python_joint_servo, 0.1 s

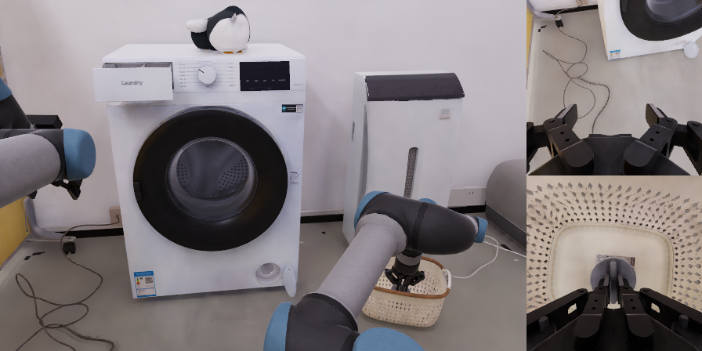R joints -221 -7 30 52 85 -203, 664 -631 104, 25 -10 -96, -30 -95 2, 8. L joints -187 -115 124 -129 -91 2, 431 322 623, 49 -9 -86, -18 -98 0, 85. Camera -414 0 991, 91 -13 -38, -14 -99 0
right.servo_j([-3.863, -0.129, 0.531, 0.908, 1.481, -3.550])
right.gripper.move(0.008)
left.servo_j([-3.272, -2.007, 2.172, -2.259, -1.590, 0.038])
left.gripper.move(0.085)

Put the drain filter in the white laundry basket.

right.servo_j([-3.862, -0.112, 0.516, 0.904, 1.481, -3.550])
right.gripper.move(0.003)
